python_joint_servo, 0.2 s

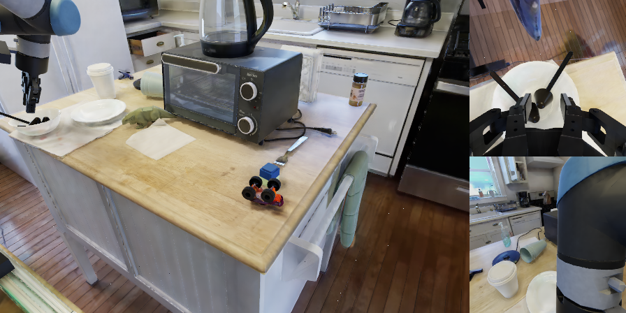R joints -159 -74 115 -122 -67 -142, 366 381 90, -27 31 -91, 36 91 20, 38. Camera 2 -557 419, 70 45 -55, 53 -85 -2
arm.servo_j([-2.782, -1.296, 2.007, -2.128, -1.178, -2.471])
arm.gripper.move(0.038)

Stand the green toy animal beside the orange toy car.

arm.servo_j([-2.781, -1.322, 1.986, -2.088, -1.178, -2.470])
